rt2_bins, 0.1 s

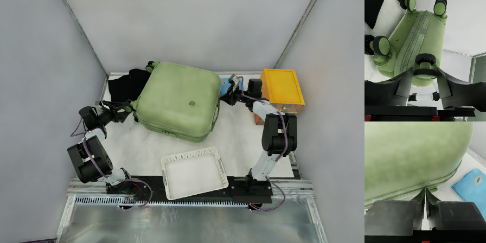R 458 -185 137, 50 80 -33, 84 -54 -6, 0. L 364 320 185, 83 -52 -20, 24 0 97, 55. Camera -161 2 956, 49 3 -87, 1 -100 -3

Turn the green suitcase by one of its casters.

0 133 129 128 129 128 131 255 117 120 129 129 125 120 212
